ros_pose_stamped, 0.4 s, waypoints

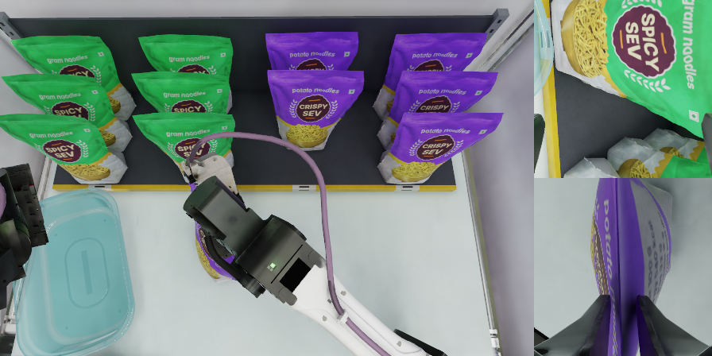R 293 76 268, 38 45 -81, 53 -82 -21, 14. L 338 398 330, 50 62 -61, 77 1 64, 85. Camera 181 -22 902, 32 2 -95, 2 -100 -1
right_pose: {position: {x: 0.2934, y: 0.0759, z: 0.2682}, orientation: {x: -0.920, y: -0.240, z: -0.255, w: 0.178}}
right_gripper: {position: 0.0139}
left_pose: {position: {x: 0.3379, y: 0.3976, z: 0.3299}, orientation: {x: 0.546, y: 0.711, z: 0.443, w: 0.013}}
left_gripper: {position: 0.0850}

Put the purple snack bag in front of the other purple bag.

right_pose: {position: {x: 0.2987, y: 0.0883, z: 0.2968}, orientation: {x: -0.901, y: -0.233, z: -0.296, w: 0.213}}
right_gripper: {position: 0.0000}
left_pose: {position: {x: 0.3379, y: 0.3975, z: 0.3297}, orientation: {x: 0.547, y: 0.710, z: 0.443, w: 0.013}}
left_gripper: {position: 0.0854}
